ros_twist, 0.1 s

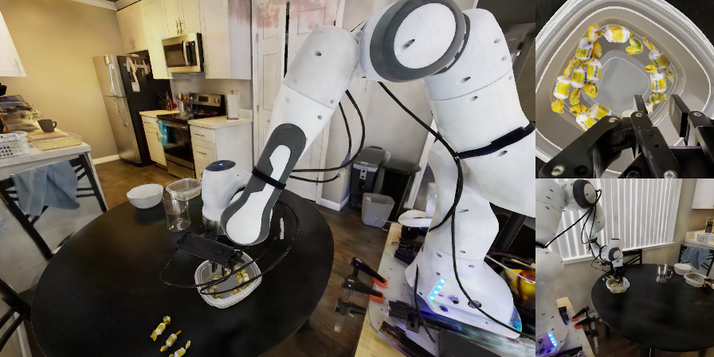R 531 273 62, 12 1 -99, 96 26 12, 28. Camera 139 592 578, 51 -76 -41, -83 -56 0

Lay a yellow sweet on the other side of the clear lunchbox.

twist: {linear: {x: 0.002, y: -0.005, z: -0.001}, angular: {x: 0.00, y: -0.01, z: -0.03}}
gripper: {position: 0.028}
